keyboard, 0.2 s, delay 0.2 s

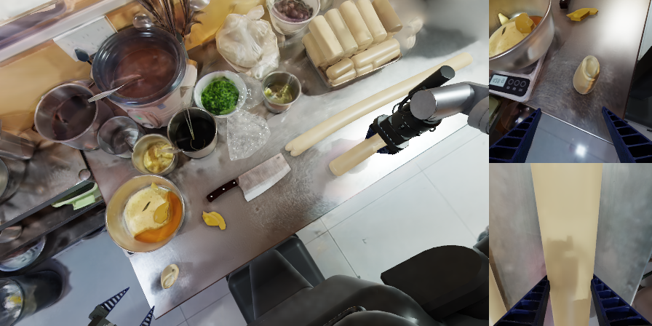R 444 753 248, 0 100 0, 53 0 -85, 51. L -285 692 -216, 34 68 65, 79 16 -59, 84. Camera 772, 0 97 24, 100 0 0

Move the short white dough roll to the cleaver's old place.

R> d1 r23 w2 x3
